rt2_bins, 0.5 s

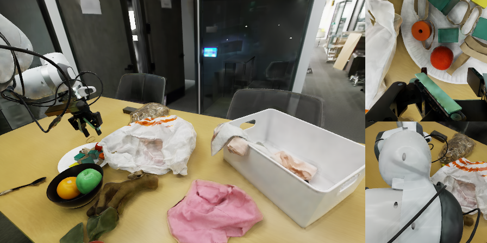R 602 308 102, 5 -17 -98, -25 95 -18, 58. Camera 108 -323 510, 82 33 -47, 35 -94 -5

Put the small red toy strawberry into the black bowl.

0 131 122 82 128 128 128 87
